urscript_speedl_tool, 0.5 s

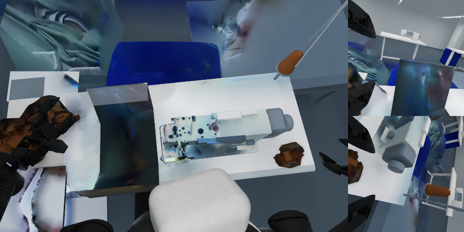R 588 844 147, -40 58 71, 86 -3 51, 92. L -445 863 319, 30 35 89, 18 90 -41, 92. Camera 1091, 0 95 30, 100 0 0

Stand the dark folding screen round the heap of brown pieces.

speedl(in_tool([0.000, 0.000, 0.000, 0.00, 0.00, 0.00]), a=5) # right
rq_move(0) # right
speedl(in_tool([0.086, 0.006, -0.015, -0.04, 0.54, 0.21]), a=5) # left
rq_move(0) # left
